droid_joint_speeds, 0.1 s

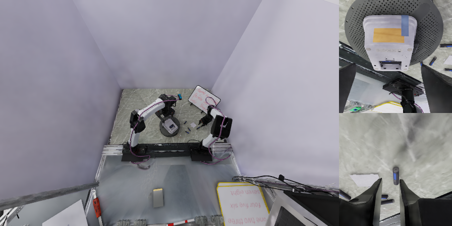R joints -15 97 57 -51 -2 42, 244 -339 38, -2 4 -100, -83 -55 -1, 24. L joints -46 117 115 -88 -2 -88, 244 7 169, 1 3 -100, 66 -75 -1, 96. Camera -160 12 972, 50 -3 -87, 1 -100 3

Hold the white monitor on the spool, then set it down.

[0.00, 0.00, 0.00, 0.00, 0.00, 0.00, 0.76, 0.05, 0.01, -0.04, 0.03, 0.12, 0.05, 0.00]
